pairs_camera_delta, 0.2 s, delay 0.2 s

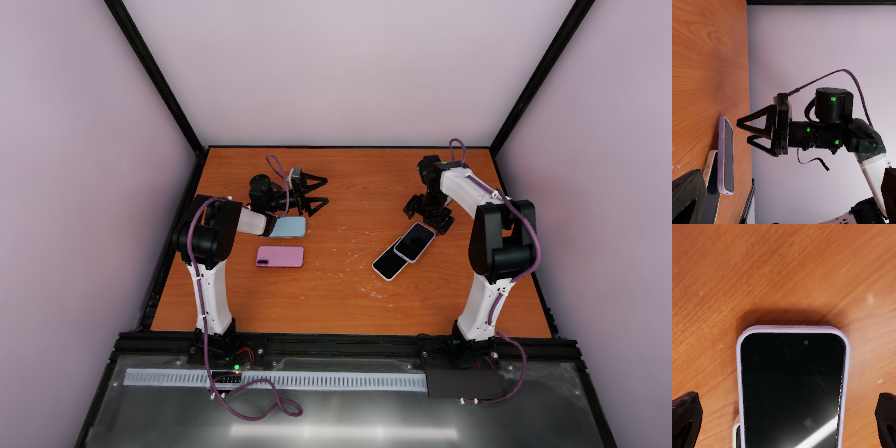R 275 2 921, 6 50 86, 77 53 -36, 89. L -35 -97 884, 97 -23 13, -1 -53 -85, 89. Camera 851, -2 -52 -85

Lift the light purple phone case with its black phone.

R: position x=+3 y=+8 z=+14 rotation rx=+0.1 ry=-0.6 rz=+1.0 grip=+1 | L: position x=+0 y=+1 z=+1 rotation rx=-0.4 ry=-0.1 rz=+0.1 grip=+1
